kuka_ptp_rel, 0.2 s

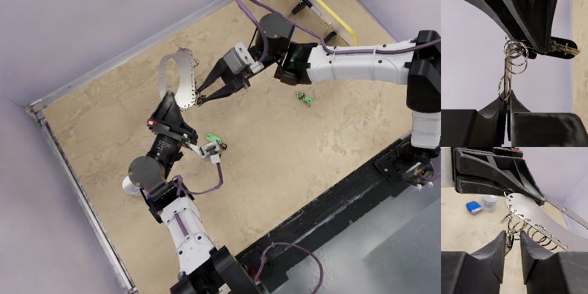R joints 35 124 93 31 -56 -19, 405 142 230, -1 100 -1, 95 2 32, 18. L joints 3 92 41 57 59 83, 430 200 249, 56 -83 5, -1 -7 -100, 2. Camera 159 252 809, 20 -14 -97, -55 -83 0

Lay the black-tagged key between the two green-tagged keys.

R: PTP_REL {A1 -0.04, A2 0.01, A3 0.23, A4 -0.36, A5 -0.23, A6 0.09}
R: GRIP(6.6)
L: PTP_REL {A1 0.06, A2 0.23, A3 0.06, A4 -0.20, A5 0.29, A6 0.07}
L: GRIP(0.0)
